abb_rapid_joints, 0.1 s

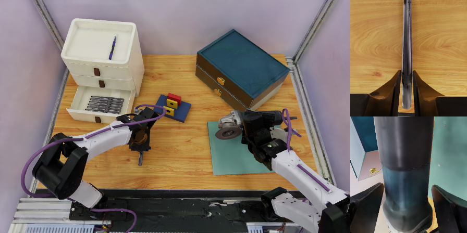R joints 24 59 31 -16 35 107, 306 -245 144, 78 -28 -57, -59 -1 -81, 71. L joints -35 88 49 -36 -13 -32, 233 165 44, 33 4 -94, -2 -100 -4, 14. Camera -158 15 971, 50 2 -86, 1 -100 -1
T_ROB_R: MoveAbsJ [24.3,58.8,31.2,-16.4,34.6,106.9], vmax, fine, tool0;
T_ROB_R: g_MoveTo 70.9;
T_ROB_L: MoveAbsJ [-35.1,87.6,48.8,-36.1,-12.8,-32.0], vmax, fine, tool0;
T_ROB_L: g_MoveTo 13.9;

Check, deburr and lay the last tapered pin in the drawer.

T_ROB_R: MoveAbsJ [24.3,58.7,31.5,-12.5,34.3,107.1], vmax, fine, tool0;
T_ROB_R: g_MoveTo 29.6;
T_ROB_L: MoveAbsJ [-35.5,93.2,58.0,-33.4,-8.0,-17.7], vmax, fine, tool0;
T_ROB_L: g_MoveTo 0.0;
